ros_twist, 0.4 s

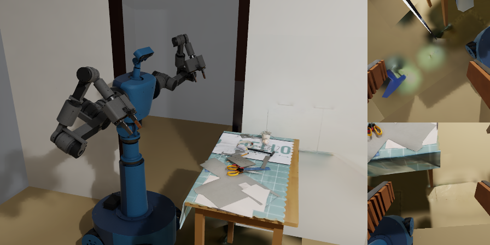R 351 -497 279, 66 1 -75, -2 -100 -3, 68. L 278 492 287, 39 -4 -92, -56 -80 -21, 68. Base. Camera 1065 -1630 790, -37 86 -34, 92 39 0

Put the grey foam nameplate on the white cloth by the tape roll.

right_twist: {linear: {x: 0.000, y: 0.000, z: 0.000}, angular: {x: 0.00, y: 0.00, z: 0.00}}
right_gripper: {position: 0.068}
left_twist: {linear: {x: 0.000, y: 0.000, z: 0.000}, angular: {x: 0.00, y: 0.00, z: 0.00}}
left_gripper: {position: 0.068}
cmd_vel: {linear: {x: 0.037, y: -0.032}, angular: {z: -0.093}}
